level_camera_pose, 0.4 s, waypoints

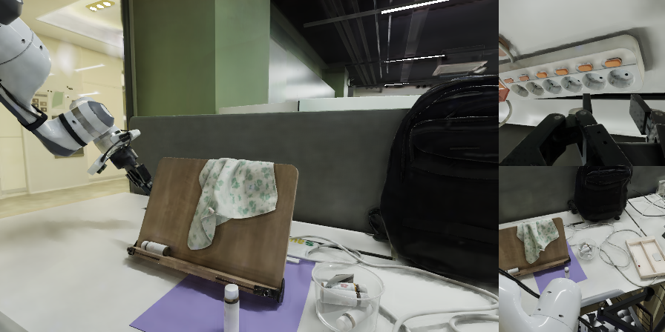R -333 194 858, 55 82 13, -61 29 73, 44. Camera 316, 0 12 99, 100 -1 0
R417548465555582513439529573044

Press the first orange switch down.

R420554468555582517441525576044
